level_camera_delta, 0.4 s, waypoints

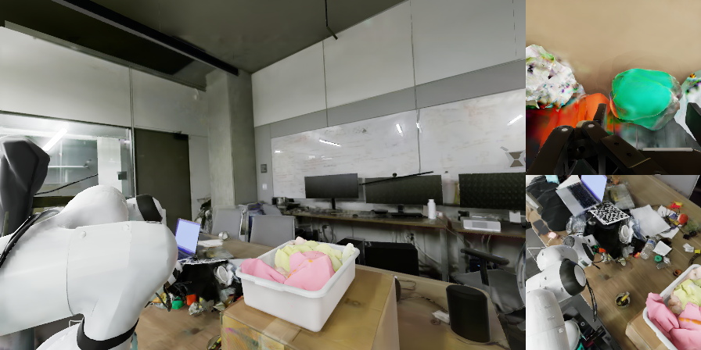R -454 571 1070, 11 85 51, -98 0 21, 73. Camera 616, 0 -1 100, 100 6 0

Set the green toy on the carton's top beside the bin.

R500512506500499500509
